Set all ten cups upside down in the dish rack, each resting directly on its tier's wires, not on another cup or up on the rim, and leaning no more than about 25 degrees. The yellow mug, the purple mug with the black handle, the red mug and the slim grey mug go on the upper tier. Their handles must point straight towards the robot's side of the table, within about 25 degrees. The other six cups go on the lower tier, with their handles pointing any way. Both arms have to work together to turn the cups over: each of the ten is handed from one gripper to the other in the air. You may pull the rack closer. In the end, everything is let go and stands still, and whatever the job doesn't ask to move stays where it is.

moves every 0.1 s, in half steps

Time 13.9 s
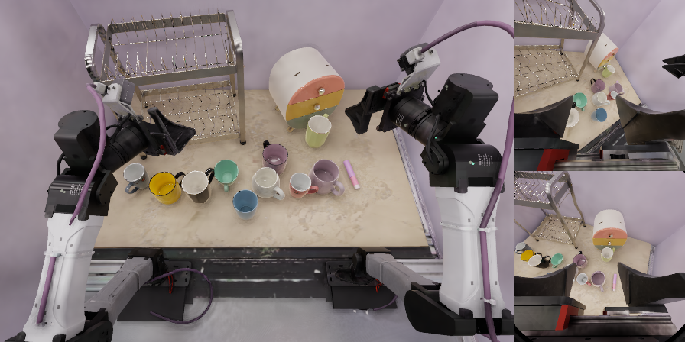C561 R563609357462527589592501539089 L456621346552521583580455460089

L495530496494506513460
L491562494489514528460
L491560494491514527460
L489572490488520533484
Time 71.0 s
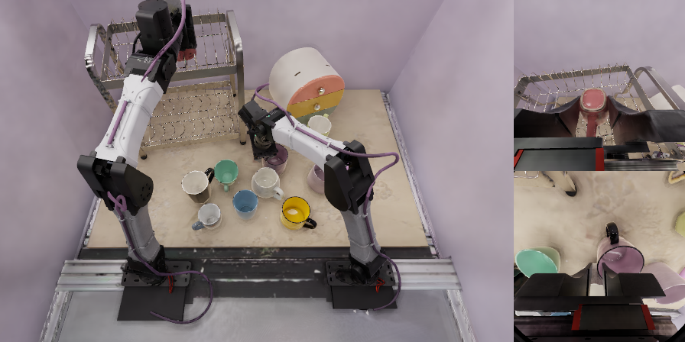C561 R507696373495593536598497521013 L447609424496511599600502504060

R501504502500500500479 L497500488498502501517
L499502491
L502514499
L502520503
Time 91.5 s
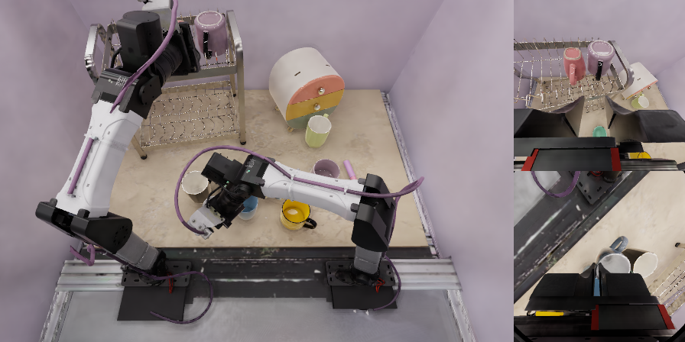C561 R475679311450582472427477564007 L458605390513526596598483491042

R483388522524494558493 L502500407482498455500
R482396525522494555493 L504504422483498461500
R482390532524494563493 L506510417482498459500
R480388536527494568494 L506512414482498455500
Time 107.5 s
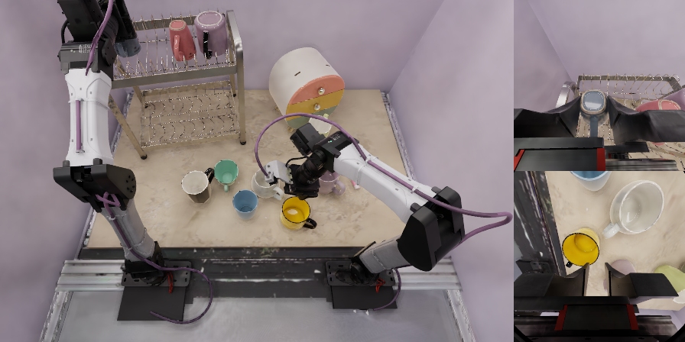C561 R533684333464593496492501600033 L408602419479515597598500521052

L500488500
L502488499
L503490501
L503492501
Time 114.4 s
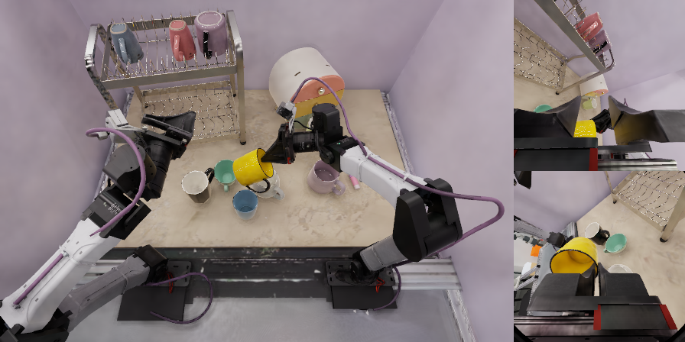C561 R504662354404526509522552583005 L460621350508500600550413496057

R462380572507504550495 L540518473511500449500
R462374572508504551495 L539518476512498446500
R467374565512504547495 L534518479508498451500
R468374562510504548495 L542522477506500449500
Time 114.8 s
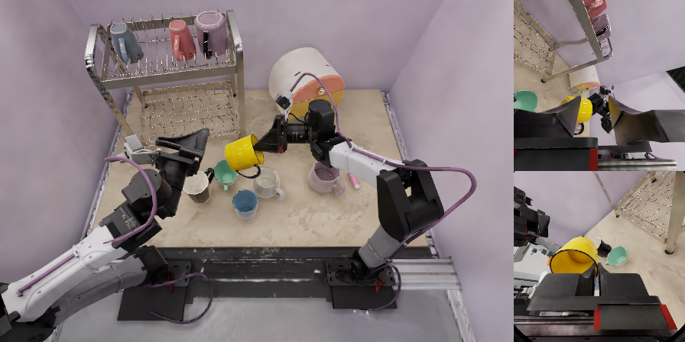C561 R499660361401513510516561577005 L467628345512497599535407493057

R470372554510502548495 L538514482506500449500
R469374549513502548495 L540520480505500450500
R478384537517504539495 L528508488502498461500
R483388527517504536495 L521500492501498464500
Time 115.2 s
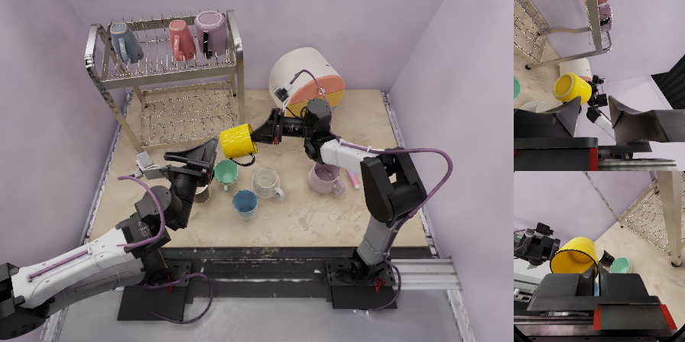C561 R495656368401500510508569572005 L473632341513492599516402490057

R483386522519504535495 L518502496500498469500
R480390521519504535495 L525514494498500473500
R483400522517506532495 L526520493498502478500
R486404520516506530495 L523516495497500480500
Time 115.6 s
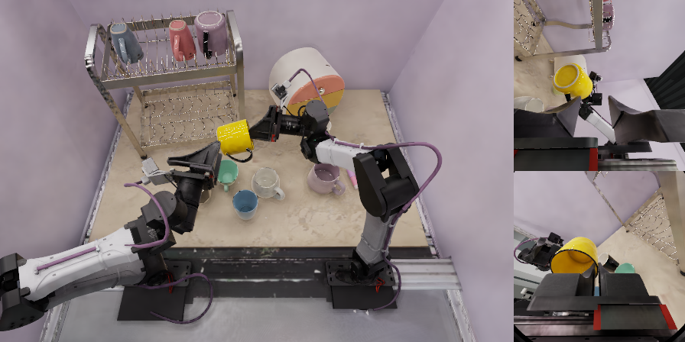C561 R492653368401493508501571570005 L476634340513491599506401491057

R490402522518508529495 L518514496498500482500
R491402524519510528495 L517510497498500482500
R491404524519512528495 L518512496498502485500
R490406522518512529495 L518512496498502485500
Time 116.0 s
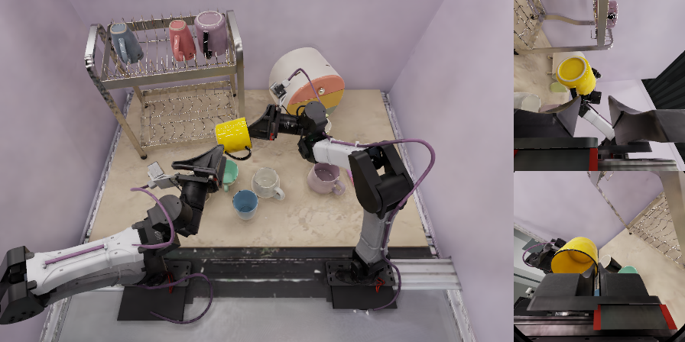C561 R491652369401489507497572569005 L478636339513491599501400491057

R491408524518512526495 L517510497497502488500
R497410525519514524495 L512510500496500490500
R501410525519514524495 L508506502498500492500
R501410525521516522495 L508506502
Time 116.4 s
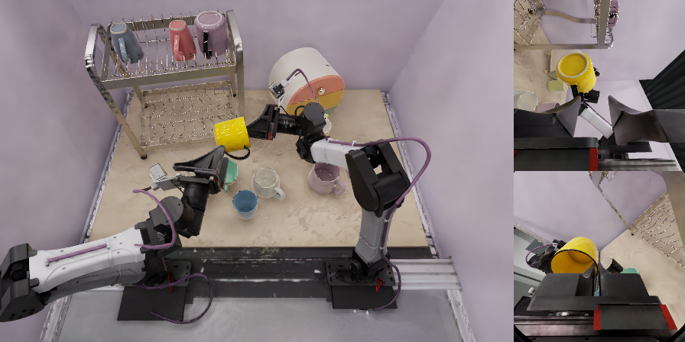C561 R490652369401487506495573568005 L479636339514491599497400491057

R501412525521516522495 L508508502
R501414525520516521495 L508510502
R502422522519514519495 L507508500
R503440517514512515495 L504506500
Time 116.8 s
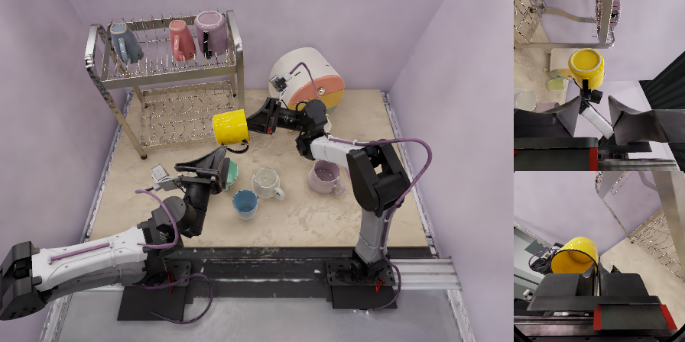C561 R490645371402481509493568573005 L480637339514492599496400492057

R504462510509510511495
R505478504504506507495
R503486501
R503490498
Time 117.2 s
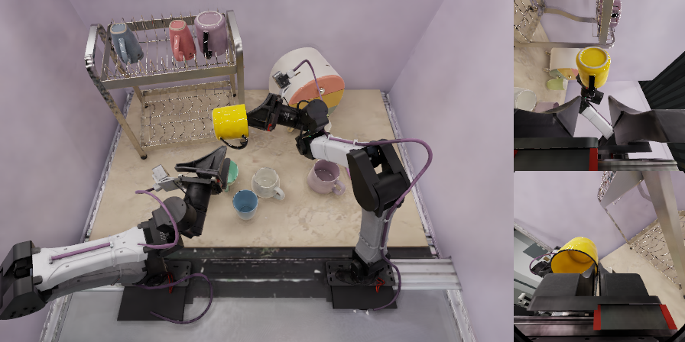C561 R490642372403477512493567574005 L480637339514491599495400492057

R502494496
R502496496
R502496496
R502496496
R502496496
R502496496
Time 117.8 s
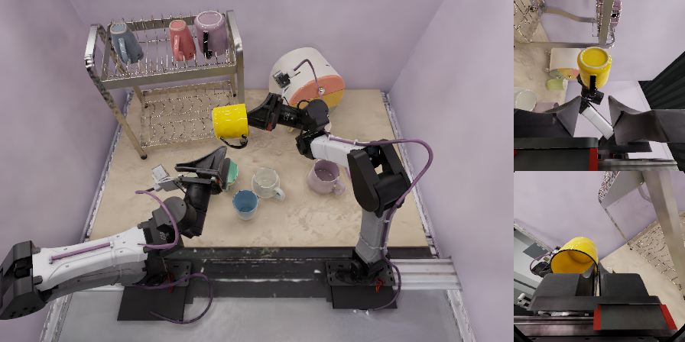C561 R490641372403477512493566575005 L480637339514491599495400492057

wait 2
R500508500
R500508500
R499508498
R499508498 L501502521507498507500
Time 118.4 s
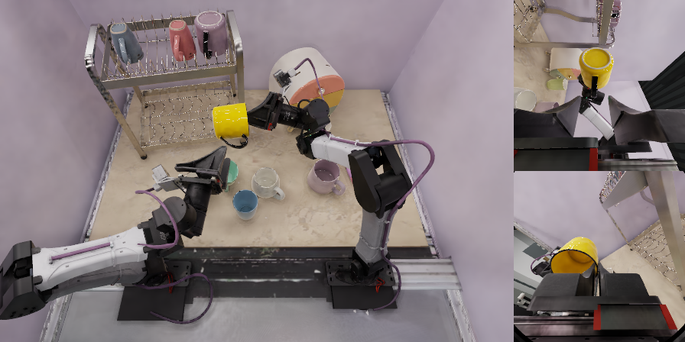C561 R490640372403476512493566575005 L480637339514491599495400492057

R499508498 L502502541514496515500
R500508500 L508498559513496513500
R500508500 L512490565512500512500
R500508500 L516478546509506504500
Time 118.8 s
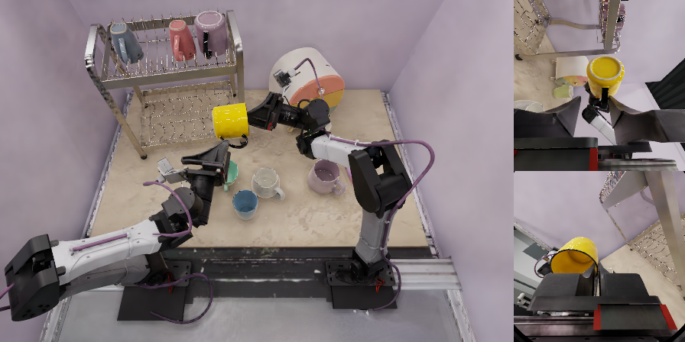C561 R490640372403477512493566575005 L480642348510491599503400491057

R500508500 L514458527511508498500
R499506498 L514456512510508496500
R499506498 L513458506510506496500
R499506498 L508462505509504495500
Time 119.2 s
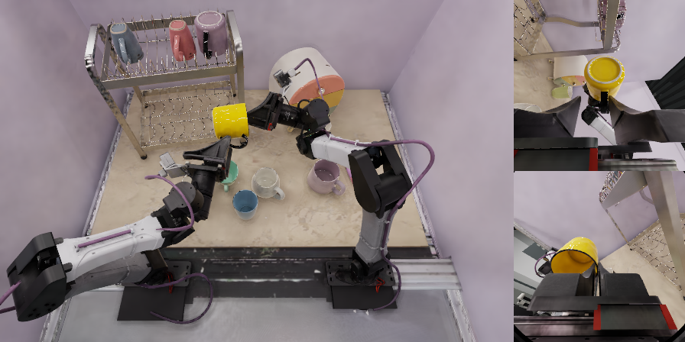C561 R490640372403477512493566575005 L481641350512490599503401490057

R500506500 L505464504507502496500
R500504500 L503464505507502496500
L503464505507502496500
L502468503508502498460
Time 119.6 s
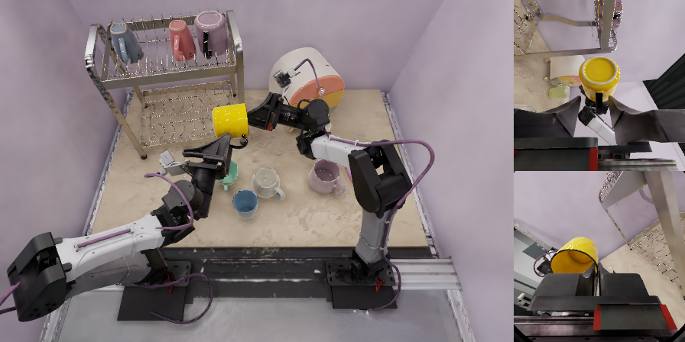C561 R490641372403477512493566575005 L481638350512488599501401488051

L503482501504502500460
L502494499503500501460
L500498500501500502482
L500500500500500500488
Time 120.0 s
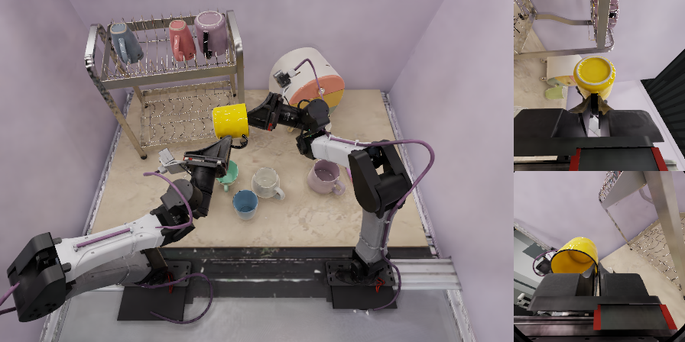C561 R490641372403477512493566575005 L482637350513486598501401486013

L500500500500500500488
L500500500500500500488
R500502500499500498529
R500502500499500498529
R500502500501500497525
L496488498
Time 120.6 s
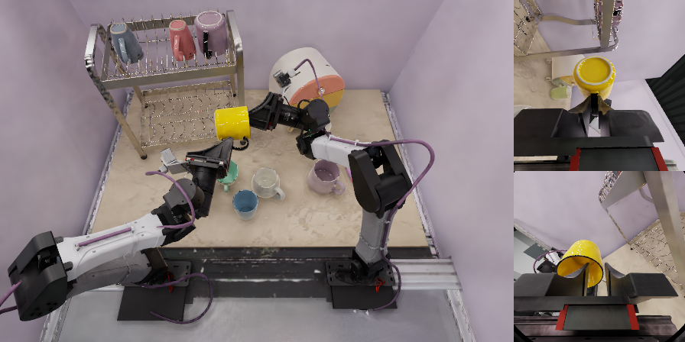C561 R490640372403477512493567574033 L482639351513489599505401488013

L495482496505500492490
L495482496505500492490
L496482498505500492490
R516504504 L489482490505500492490
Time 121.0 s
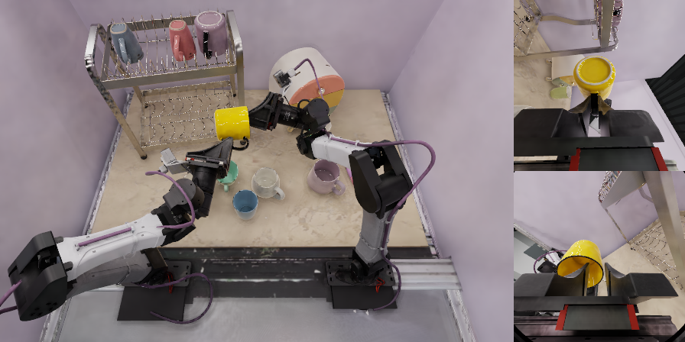C561 R490640372403478512494567574033 L482639351513489598505401488013

R534504505 L482484485505500492490
R561502507 L466488483503500493490
R586502511 L453498484
R566504504501502495500 L448498499499496517490
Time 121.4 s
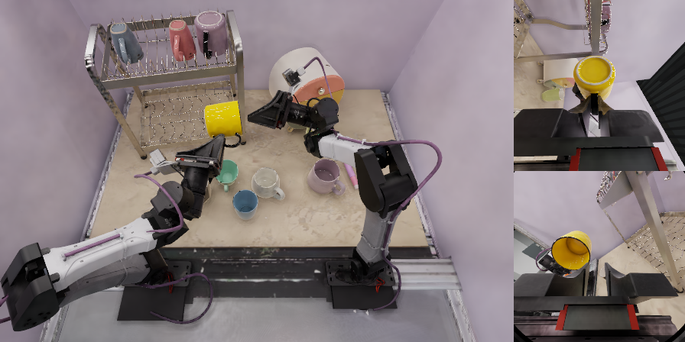C561 R498641374403479514496566575033 L476633349511483598499401483013

R534506494499502487500 L452494513497494537490
R486510481499500479500 L463480525495494550490
R459518476498502471500 L474460530496494554490
R451530481497504472500 L485452525497498549490
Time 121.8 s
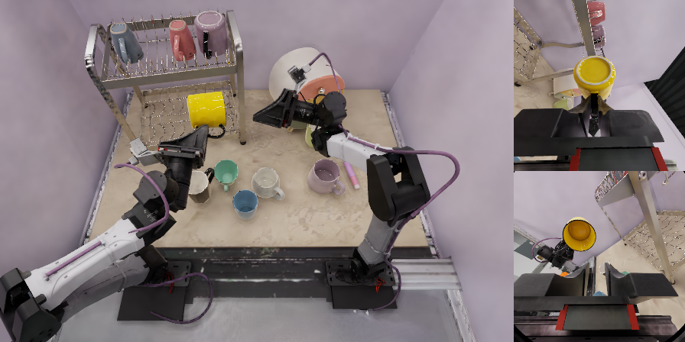C561 R499639371402486514501565576033 L467627353506484598516403483013

R444538485495506468500 L485448525498500546490
R443536495495512465500 L483450527498498546490
R439530495499514463500 L479444531496496547490
R455518499501512471500 L491464524496500535490
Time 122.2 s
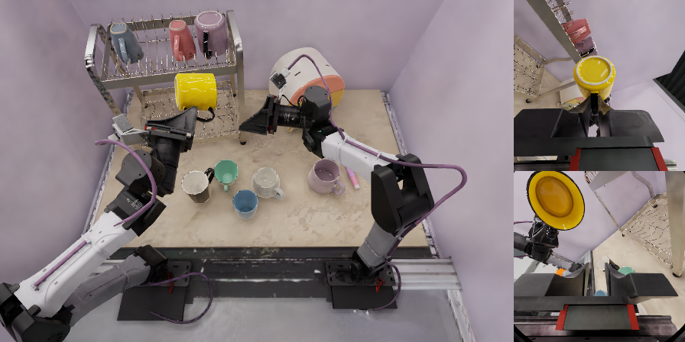C561 R490643367401501515512566574033 L461615357505483598534408482013

R458516493504510472500 L491464527494500536490
R460520492502512468500 L488466531494500536490
R448518485502512466500 L480450540494496541490
R455510483504508472500 L484454531496498533490
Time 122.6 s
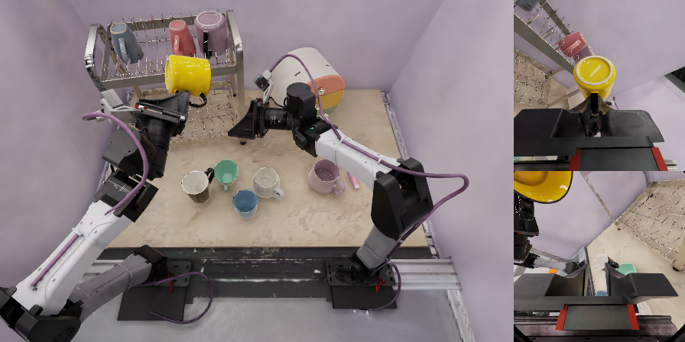C561 R482645363403516518524563574033 L457607362504485599548414484013

R459510478506506471500 L482452532496498533490
R466514479505508469500 L480454536496498535490
R461512475505508466500 L473446547495496538490
R465510477506506471500 L479458539495496531490
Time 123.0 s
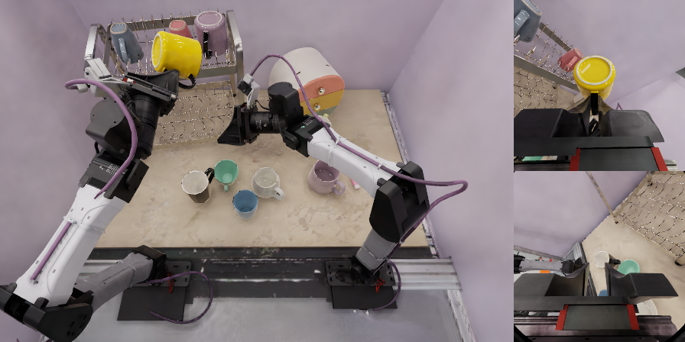C561 R476646358406529519533558574033 L452598368503485599561422487013

R468516475506504471500 L479462539495498531490
R472528477504506467500 L476466545496498533490
R469534472503506463500 L464460560497494537490
R472532477503504470500 L471468548497496530490
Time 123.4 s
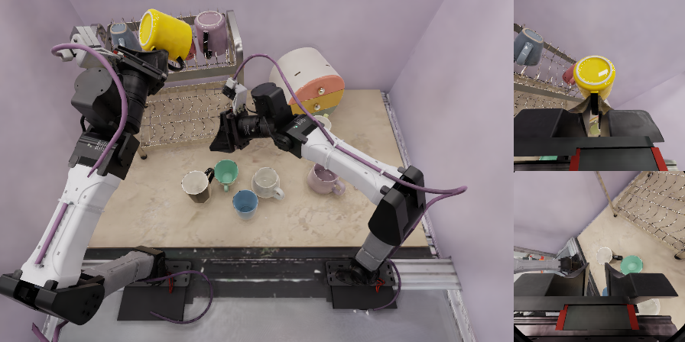C561 R472644351411540521541551576033 L447592376501487599571431490013

R475546478502502468500 L472472550497496530490
R483562480499504463500 L471474553496498533490
R480564475501502460500 L461468566499494536490
R480552479501500467500 L467476553499496529490
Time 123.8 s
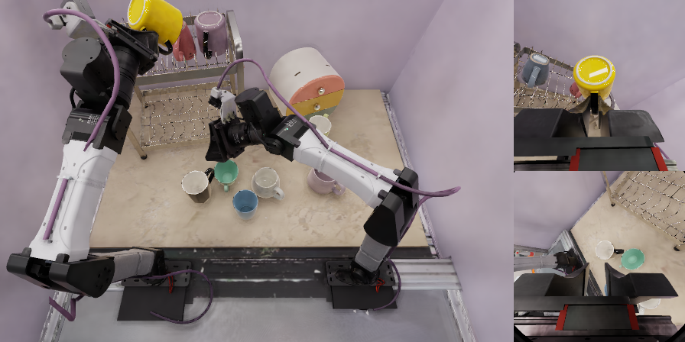C561 R470648345417552522547543577033 L441587385500488599581442493013

R487554475502500468500 L468486555497496530490
R497558476502500466500 L467488558496496533490
R498562471502500461500 L458480570499494536490
R493552476502498468500 L464484557499494529490
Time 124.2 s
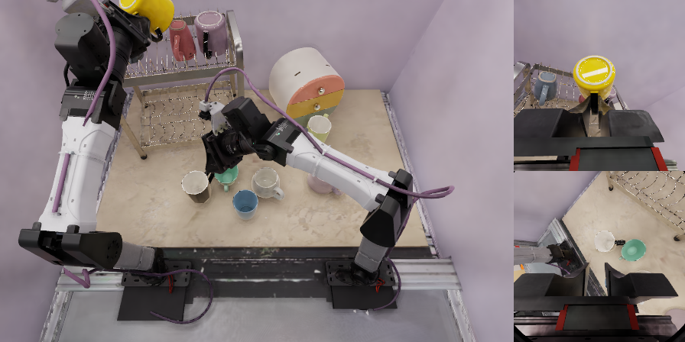C561 R470652339425563521552535578033 L435585395499490599588453496013

R499558475504498467500 L464494557495496531490
R510566475503498463500 L465498559495496534490
R513570471504498460500 L461494566495496538490
R521576461506494456500 L459512572490496541490
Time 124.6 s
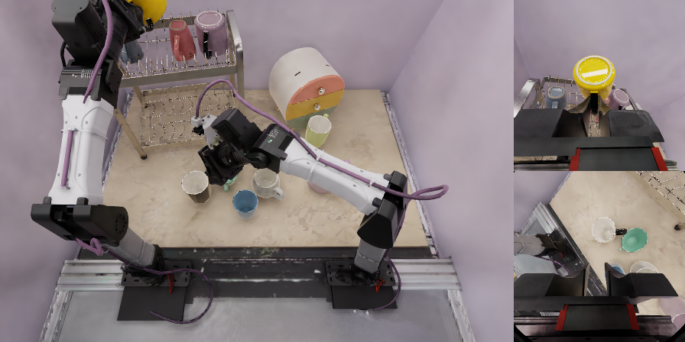C561 R473658333435573521555525580033 L429585405498492600594467499013

R532584460507492454500 L465528573484498543490
R530576468504494457500 L474532558483498538490
R541586468503494456500 L485546544480500536490
R548592468502494454500 L493554530476502533490
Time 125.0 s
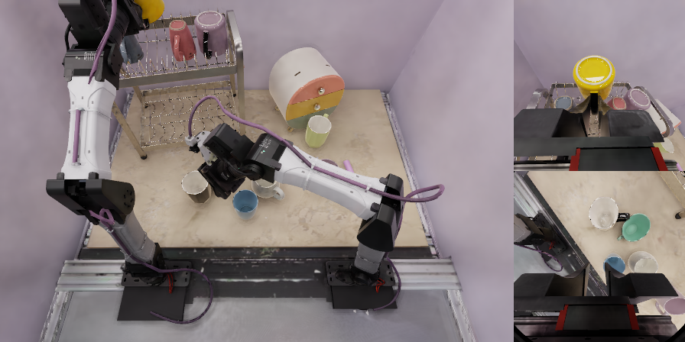C561 R477664327447582521554513583033 L426591415499501600599484501013

R551596469502494454500 L497550523477502531490
R538576477501496464500 L499530514483502522490
R532562483503496470500 L503532505484500517490
R529554487503496475500 L506528499484500512490
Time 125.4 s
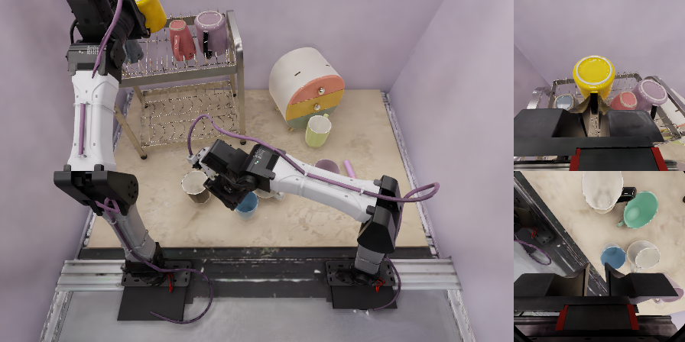C561 R483671322459589521553505585033 L425598417500511599600494501013

R531556486503496475500 L507524496486500511490
R528552485503496477500 L505522497486500508490
R522542486502496480500 L506520499490500506490
R520534490503498482500 L508520498490500506490
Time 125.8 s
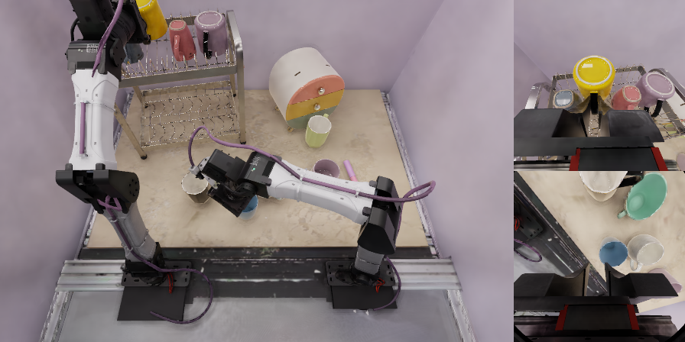C561 R486676320466592520551500586033 L425601417500518598600497501013

R518530491502498485500 L507516500491498505490
R520534490502498485500 L508512502493498507490
R520534490502498485500 L508512502494498506490
R518530491501498486500 L507510500496498505490
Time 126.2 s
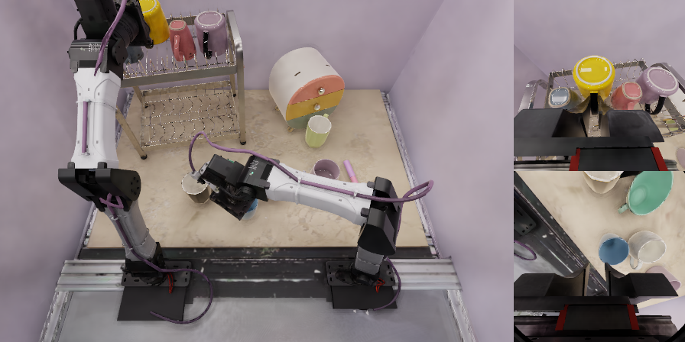C561 R488678319470593521550497586033 L426604417501522597600499500013

R512522493503498489500 L503504498
R510518496502498492500 L500502500
R508518498502500492500
R506516499500500493500
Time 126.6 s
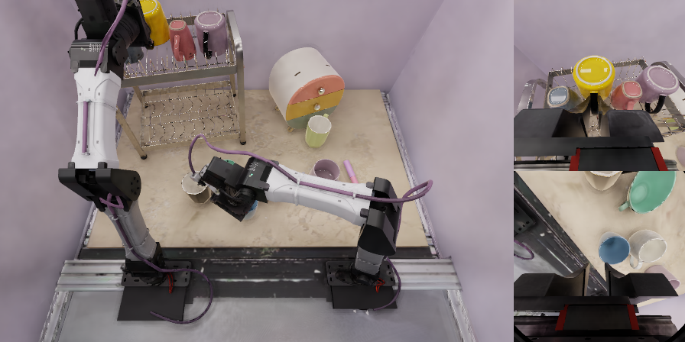C561 R489679318472594521550496587033 L426604417501523597600499500013

R506514499500500493500
R506514499500500493500
R506514499
R503514498
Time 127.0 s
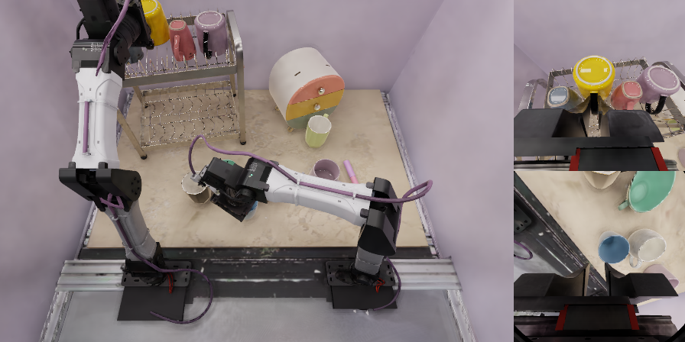C561 R489679318473594521550495587033 L426604417499523597600500501013

R502514499
R502512499
R500512500
R500510500
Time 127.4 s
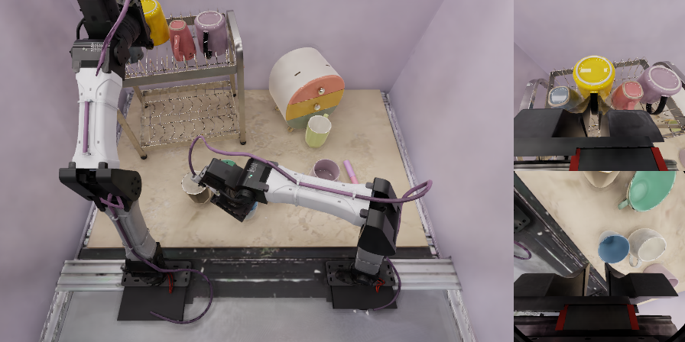C561 R489680318473594522550494587033 L426604417499523597600500501013

R500510500
R500508500
hold
hold
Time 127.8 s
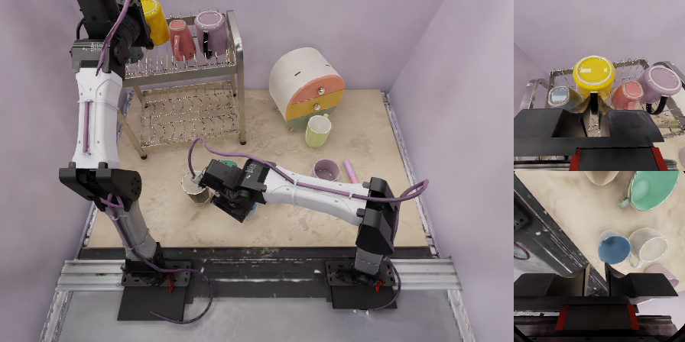C561 R490681318475594521549494587033 L426604417499523597600500501013

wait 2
R495522508 L500512500497502499490
R492542514 L500526500
R487560517 L499536498496500500490
R482566520 L498538497
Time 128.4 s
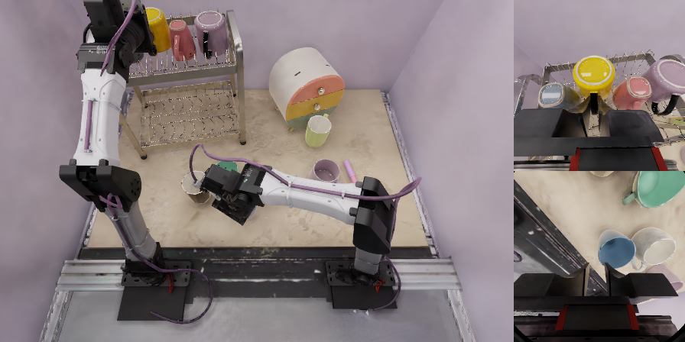C561 R490688318478595520549493587033 L426612418499528596600500501013

R478546521502500508500 L499506487503500501490
R478526521505500511500 L496492479
R479506520503500512500 L497496480
R483498518502502511500 L497502483500500500490
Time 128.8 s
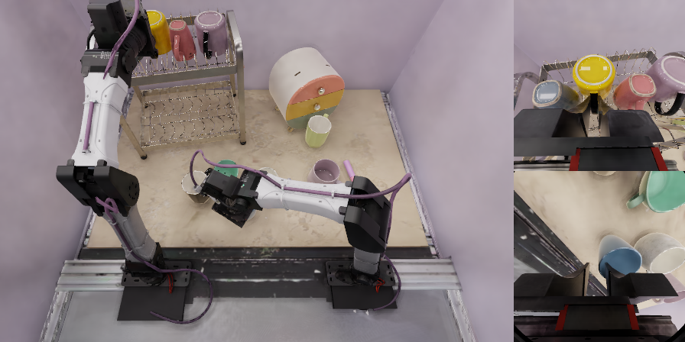C561 R489693319477595520548493587033 L426613418499526597600501501013

R488494514502502508500 L498502482
R489494513501502506500 L497502483
R491494512501502506500 L498502485
R491494512501502506500 L498502485
R493494511501502506466 L500502484497502499530
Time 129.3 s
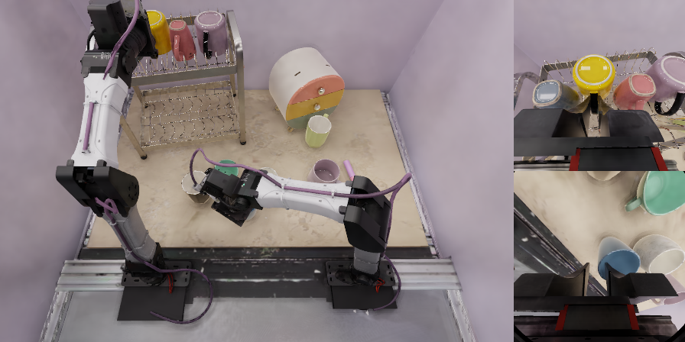C561 R488693319476595521548493587033 L426613418499526597600501501013

R494496509500500504466 L500502484497502499530
R495496503499500503479 L500502484497502499527
R497498499498500501495 L502512487
R498498497498500501495 L501524497493500500500
